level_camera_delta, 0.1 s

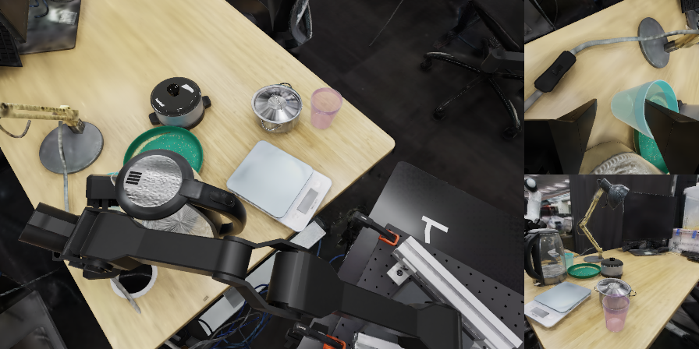R -311 633 231, -40 75 54, 9 -55 83, 54. Camera 698, 0 89 46, 100 0 0

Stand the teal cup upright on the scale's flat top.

R500500500500500500455
